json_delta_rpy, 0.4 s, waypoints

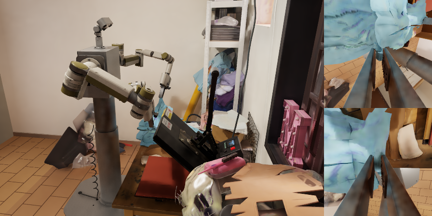R 305 12 229, 11 22 -97, -13 -96 -24, 9. L 332 342 325, -23 -46 -86, -20 -84 50, 9. Camera 532 -1494 905, -10 93 -34, 99 10 0

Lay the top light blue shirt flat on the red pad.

{"right": {"position": {"x": 35.1, "y": -115.7, "z": -4.9}, "rotation": {"roll": -5.4, "pitch": -0.8, "yaw": 1.5}, "grip": 0.00}, "left": {"position": {"x": 12.4, "y": -134.6, "z": 46.6}, "rotation": {"roll": -5.5, "pitch": -0.8, "yaw": 2.3}, "grip": 0.00}}
